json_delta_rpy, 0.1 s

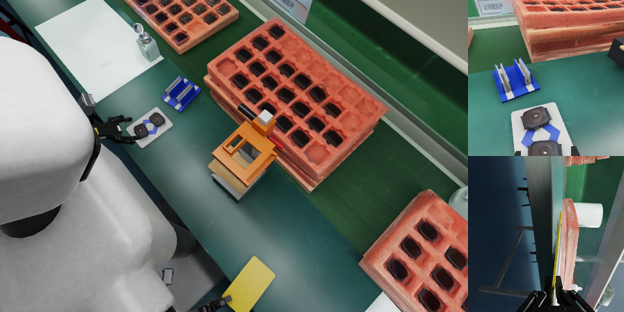R 48 -275 3, 93 -34 -16, 14 -6 99, 5. L 146 319 52, 79 -19 -58, -23 -97 0, 70. Camera 142 -195 851, 23 26 -94, 75 -66 0

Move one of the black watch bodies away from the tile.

{"right": {"position": {"x": 1.7, "y": 0.0, "z": 15.5}, "rotation": {"roll": -0.6, "pitch": -1.5, "yaw": 0.4}, "grip": 0.00}, "left": {"position": {"x": 3.5, "y": -0.4, "z": -9.9}}}
